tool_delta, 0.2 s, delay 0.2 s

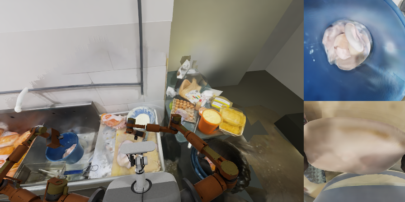R -154 1065 525, 13 93 33, -95 3 31, 72. L -856 1060 458, 13 99 9, 49 2 -87, 84. Camera 1151, -2 75 66, 100 3 0

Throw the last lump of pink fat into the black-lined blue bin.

R500434436483509509496
